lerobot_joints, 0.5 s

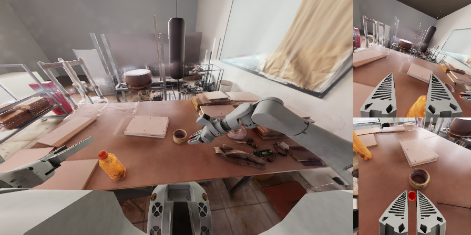R joints -53 -61 -23 -139 48 -69 25, 285 -60 68, 26 55 -79, 90 -43 0, 29. L joints 159 -10 -63 -159 -72 19 -25, 127 413 243, 94 -1 -35, 10 -94 32, 119. Base. Camera -107 25 566, 78 0 -63, 0 -100 0
{"right_j1.pos": -53.5, "right_j2.pos": -61.0, "right_j3.pos": -23.0, "right_j4.pos": -138.6, "right_j5.pos": 47.7, "right_j6.pos": -68.6, "right_j7.pos": 24.8, "right_grip.pos": 24, "left_j1.pos": 158.6, "left_j2.pos": -9.7, "left_j3.pos": -63.0, "left_j4.pos": -159.2, "left_j5.pos": -72.0, "left_j6.pos": 18.9, "left_j7.pos": -24.8, "left_grip.pos": 99, "forward.pos": 0.0, "left.pos": 0.0, "turn_left.pos": 0.0}

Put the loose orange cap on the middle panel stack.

{"right_j1.pos": -46.7, "right_j2.pos": -58.0, "right_j3.pos": -26.9, "right_j4.pos": -138.1, "right_j5.pos": 47.9, "right_j6.pos": -71.8, "right_j7.pos": 25.9, "right_grip.pos": 0, "left_j1.pos": 158.6, "left_j2.pos": -9.7, "left_j3.pos": -63.0, "left_j4.pos": -159.2, "left_j5.pos": -72.0, "left_j6.pos": 18.9, "left_j7.pos": -24.8, "left_grip.pos": 100, "forward.pos": -0.1, "left.pos": 0.0, "turn_left.pos": 0.0}
